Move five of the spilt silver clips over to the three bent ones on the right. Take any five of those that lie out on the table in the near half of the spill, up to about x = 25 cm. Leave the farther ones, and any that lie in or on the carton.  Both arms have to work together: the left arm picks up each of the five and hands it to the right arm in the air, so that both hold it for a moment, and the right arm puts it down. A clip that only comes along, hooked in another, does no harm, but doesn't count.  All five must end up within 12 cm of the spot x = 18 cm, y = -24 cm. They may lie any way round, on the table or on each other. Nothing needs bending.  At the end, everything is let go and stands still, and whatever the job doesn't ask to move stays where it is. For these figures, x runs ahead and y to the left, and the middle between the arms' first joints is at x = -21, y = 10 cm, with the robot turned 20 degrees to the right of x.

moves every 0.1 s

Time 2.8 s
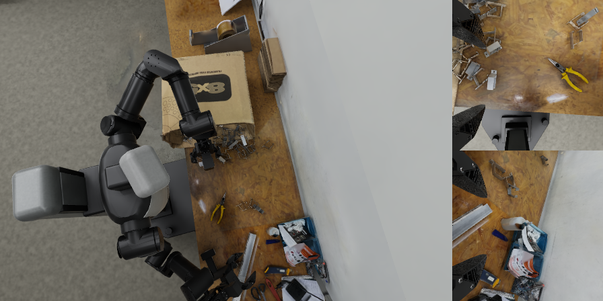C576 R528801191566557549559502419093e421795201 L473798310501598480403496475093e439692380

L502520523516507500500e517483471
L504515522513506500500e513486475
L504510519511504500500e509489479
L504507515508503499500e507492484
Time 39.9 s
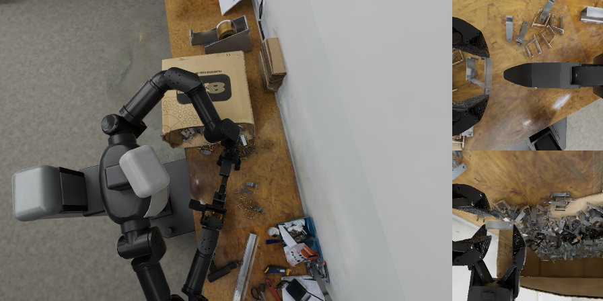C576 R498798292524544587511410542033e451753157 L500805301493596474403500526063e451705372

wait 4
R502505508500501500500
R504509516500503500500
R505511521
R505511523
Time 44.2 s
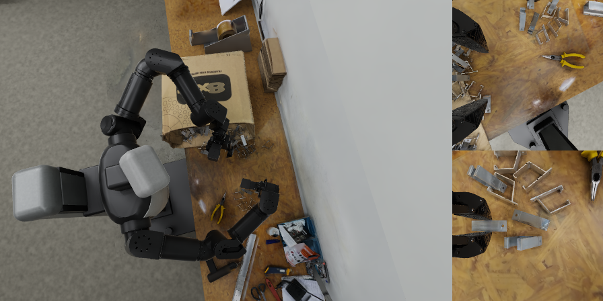C576 R546836272500600500526500597018e489754216 L489794316494596474403501526077e435699386

R500503499
R500501500500500500517
R500501500500500500517
R500500499500500500515
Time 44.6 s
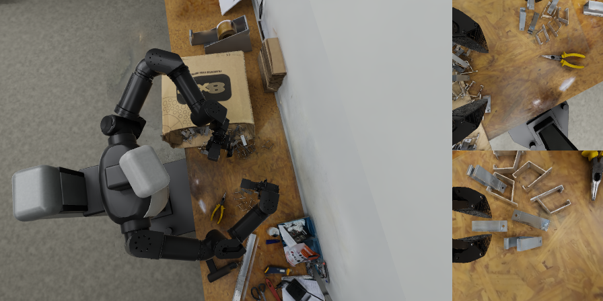C576 R546837272500600500526500597030e489754216 L489794316494596474403501526077e435699386

R500500499500500500506
hold
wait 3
R500493500
R500487500
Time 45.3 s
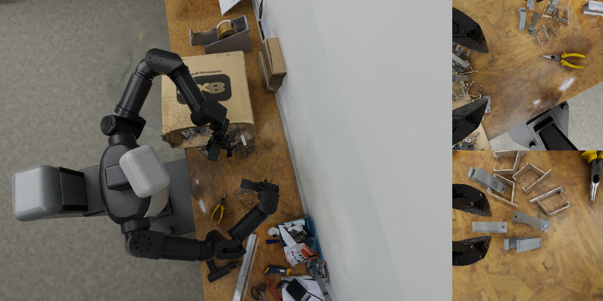C576 R546836271500600500526500597033e489754215 L489794316494596474403501526077e435699386

R501477501
R502471501
R502461502
R502456501
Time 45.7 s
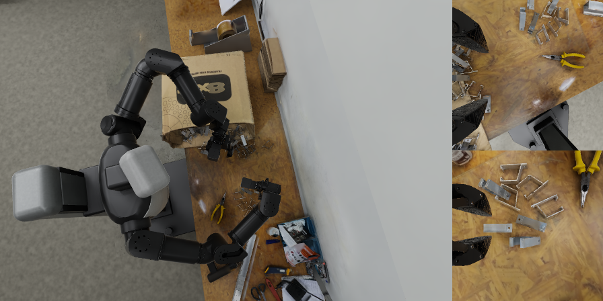C576 R546823271499600499526501597033e490751212 L489794316494596474403501526077e435699386

R503460502
R502468502e506482493
R501483501e504487495
R503494499
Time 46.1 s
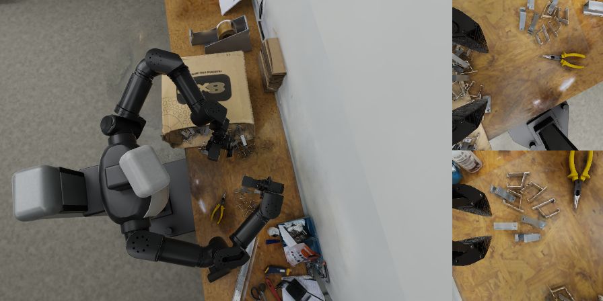C576 R546813272500600500526500597033e491746210 L489794316494596474403501526077e435699386

hold
hold
hold
hold
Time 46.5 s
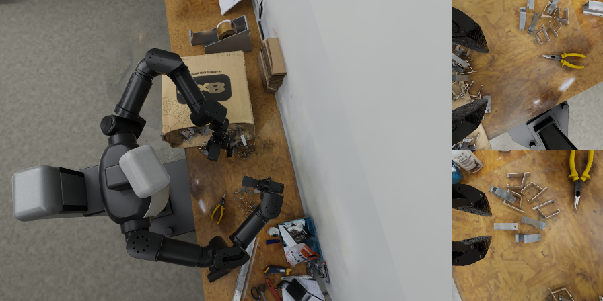C576 R546813271500600500526500597033e491746210 L489794316494596474403501526077e435699386

hold
hold
hold
hold
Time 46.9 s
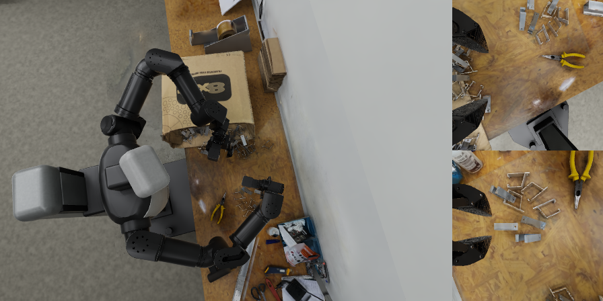C576 R546813271500600500526500597033e491746210 L489794316494596474403501526077e435699386

hold
hold
hold
hold
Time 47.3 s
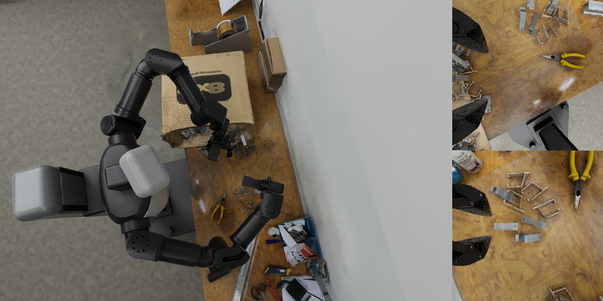C576 R546813272500600500526500597033e491746210 L489794316494596474403501526077e435699386

done
